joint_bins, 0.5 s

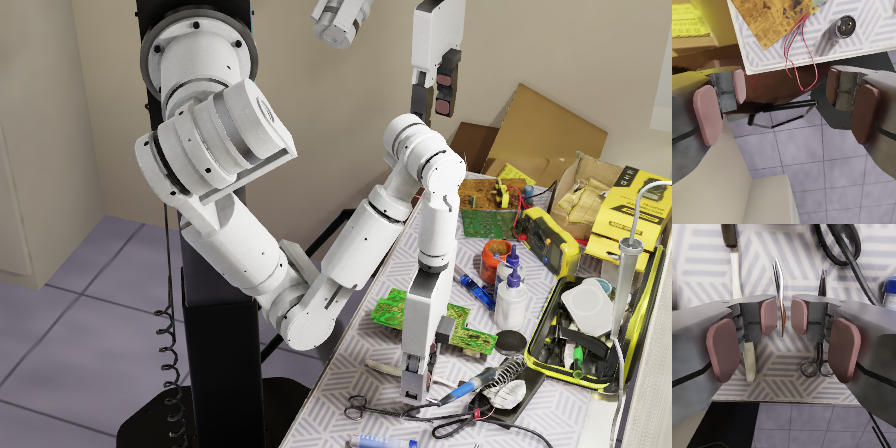R joints 119 -100 74 114 1 -146 -133, 313 -387 16, -4 2 -100, -49 -87 0, 25. L joints -137 -92 136 -106 -46 133 -33, 463 233 155, 0 0 -100, -64 -77 0, 101. Torso joints 362. Base. Camera 3 -1626 1310, 11 80 -60, 99 -14 0

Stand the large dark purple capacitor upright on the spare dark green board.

170 121 137 116 134 100 132 179 129 116 137 137 137 123 111 252 128 128 128 128
